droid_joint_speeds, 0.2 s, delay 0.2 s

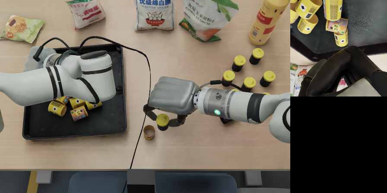R joints 65 -82 -12 -99 -80 47 -22, 266 -33 108, -38 20 -90, 34 94 6, 28, tips -19 96 119, -35 120 144, -32 75 86, -48 77 74, -62 75 62. L joints -60 -113 -50 -73 -15 105 30, 434 236 97, 49 -32 -81, 37 92 -13, 45, tips 4 89 126, 20 129 145, 21 76 82, 37 80 72, 54 79 61. Camera 6 -17 867, 39 3 -92, 2 -100 -3

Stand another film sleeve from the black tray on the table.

[-0.01, -0.02, 0.00, 0.02, 0.00, 0.00, -0.01, 0.79, 0.000, 0.000, 0.000, 0.000, 0.000, 0.000, 0.000, 0.000, 0.000, 0.000, 0.000, 0.000, 0.000, 0.000, 0.000, 0.00, 0.00, 0.00, 0.00, 0.00, 0.00, 0.00, 0.53, 0.000, 0.000, 0.000, 0.000, 0.000, 0.000, 0.000, 0.000, 0.000, 0.000, 0.000, 0.000, 0.000, 0.000, 0.000]
